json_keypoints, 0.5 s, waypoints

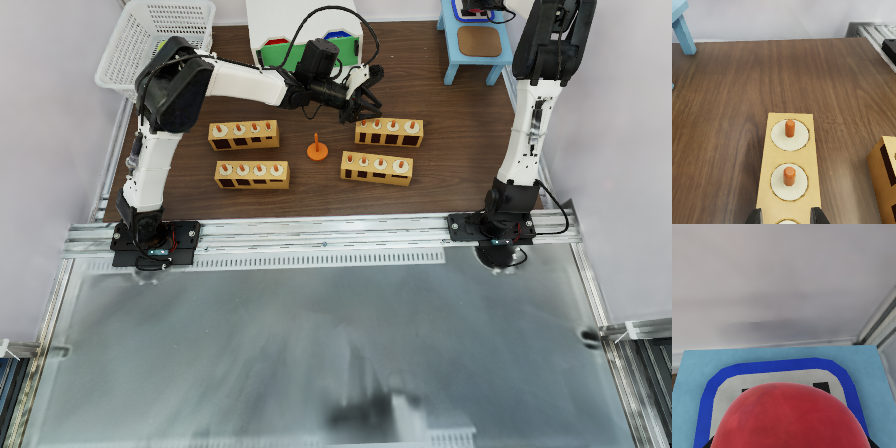R 646 -454 138, 79 -7 -60, -8 -100 0, 63. L 284 -138 105, -5 -92 -39, -100 5 1, 23. Camera -291 -23 746, 39 -1 -92, -3 -100 0
{"right": {"points": [551.0, -446.0, 210.0, 649.8, -412.3, 137.6, 643.0, -495.3, 137.7]}, "left": {"points": [289.5, -27.6, 152.8, 262.4, -136.7, 105.7, 305.3, -138.7, 105.1]}}

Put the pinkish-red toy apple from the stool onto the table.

{"right": {"points": [551.3, -445.6, 260.7, 648.7, -431.9, 188.6, 645.2, -475.0, 188.7]}, "left": {"points": [289.4, -27.5, 152.7, 261.7, -136.7, 105.8, 305.9, -138.7, 105.3]}}
